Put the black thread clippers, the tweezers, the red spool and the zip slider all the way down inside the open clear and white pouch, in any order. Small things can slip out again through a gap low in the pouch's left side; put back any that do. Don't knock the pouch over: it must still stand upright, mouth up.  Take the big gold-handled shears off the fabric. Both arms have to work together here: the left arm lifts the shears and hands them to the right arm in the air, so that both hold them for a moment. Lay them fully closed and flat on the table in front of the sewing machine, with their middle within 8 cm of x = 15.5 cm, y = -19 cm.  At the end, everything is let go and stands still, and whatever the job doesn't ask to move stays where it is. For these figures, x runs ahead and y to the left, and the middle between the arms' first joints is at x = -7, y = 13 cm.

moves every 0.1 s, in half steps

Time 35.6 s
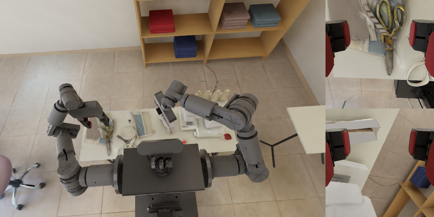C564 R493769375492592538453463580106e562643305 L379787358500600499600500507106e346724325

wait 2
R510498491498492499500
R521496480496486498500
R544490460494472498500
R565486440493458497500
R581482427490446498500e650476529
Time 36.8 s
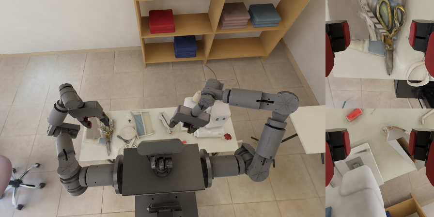C564 R525775344484598509404483520106e604642319 L379787358500600499600500507106e346724325

R537596452493442480500
R529608460494444478500
R520604467495452481500
R518600471495460485500
R509584484497478492500
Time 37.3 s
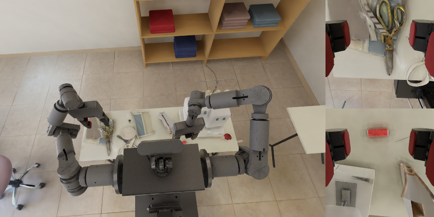C564 R531801333499600500403499477106e591652333 L379787358500600499600500507106e346724325

R503572493500492496500
R502550496
R501530498
R500514500
Re506506507
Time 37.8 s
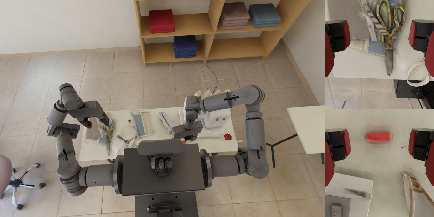C564 R532811334500600501403500474106e585657336 L379787358500600499600500507106e346724325

hold
hold
hold
hold
R500510500500500500495
R501520498500500500495
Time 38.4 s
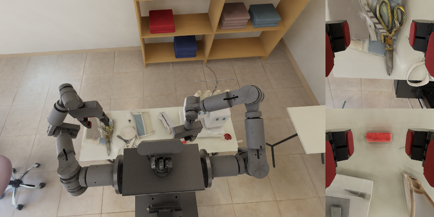C564 R531812334500600501403500475097e585658337 L379787358500600499600500507106e346724325

R501530498499500502489
R503538499500500500489
R501532498500500500507
R501526498500498500491
R500520500
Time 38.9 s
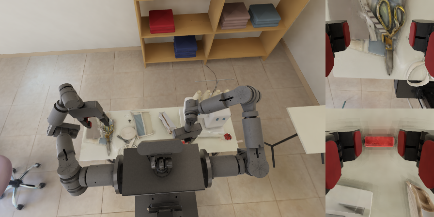C564 R532820333500600500403500474076e582662340 L379787358500600499600500507106e346724325

R500516500500500500508
R498510499
R500506500
R499504502500500500489
R500502500500500500489
